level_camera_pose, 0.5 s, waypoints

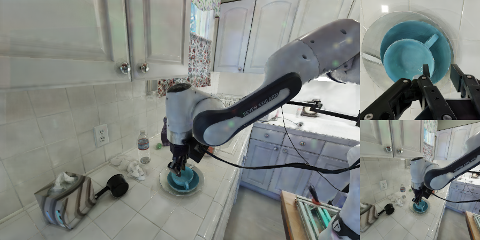R 17 391 477, 5 98 19, -49 19 -85, 34. Camera 529, 1 34 94, 100 -4 0
R504598369505598519451519415034

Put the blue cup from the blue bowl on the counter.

R501603372504598520450519415034
